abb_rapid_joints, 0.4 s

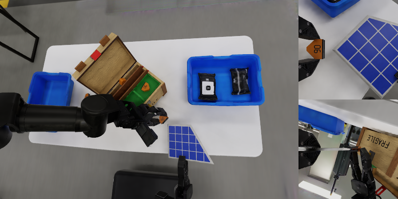R joints 33 -21 33 -87 77 45 -60, 232 -212 89, 98 5 20, -21 34 92, 5. L joints 90 164 63 -97 19 23 -28, 399 -115 97, 9 -45 -89, -67 63 -39, 38. Camera 296 -199 855, 23 18 -96, 6 -98 -17
T_ROB_R: MoveAbsJ [32.7,-21.1,33.3,-86.6,77.2,45.4,-59.7], vmax, fine, tool0;
T_ROB_R: g_MoveTo 5.1;
T_ROB_L: MoveAbsJ [89.8,163.8,63.0,-96.7,19.2,22.6,-27.9], vmax, fine, tool0;
T_ROB_L: g_MoveTo 38.2;

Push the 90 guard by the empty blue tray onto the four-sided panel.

T_ROB_R: g_MoveTo 0.0;
T_ROB_L: MoveAbsJ [90.8,165.2,64.6,-99.3,19.1,27.5,-28.0], vmax, fine, tool0;
T_ROB_L: g_MoveTo 0.0;
